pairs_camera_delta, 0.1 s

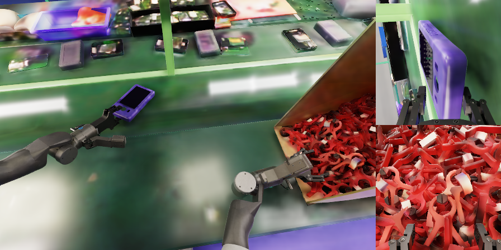R 413 122 599, 97 -23 13, 26 83 -50, 72. L -285 -50 779, 43 -50 75, -17 77 61, 44. Camera 688, 0 -52 -86

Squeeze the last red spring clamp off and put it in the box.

R: position x=-36 y=-28 z=-31 rotation rx=+0.0 ry=-2.0 rz=-3.3 grip=+1 | L: position x=-4 y=+9 z=+4 rotation rx=-5.6 ry=-2.9 rz=+1.8 grip=+1
